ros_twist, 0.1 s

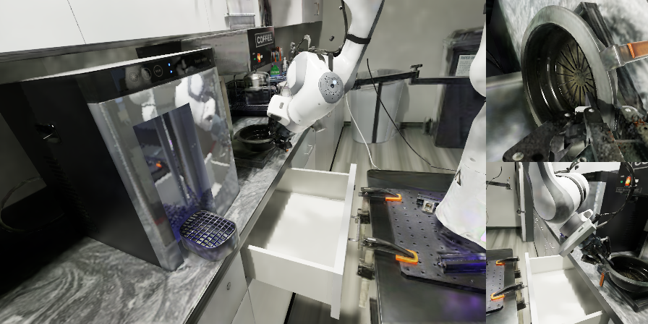R 512 -224 288, 60 -52 -61, -46 40 -79, 15. Camera 278 533 626, 38 -80 -46, -92 -36 -14

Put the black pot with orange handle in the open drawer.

twist: {linear: {x: -0.003, y: -0.001, z: 0.000}, angular: {x: 0.00, y: 0.00, z: 0.00}}
gripper: {position: 0.000}
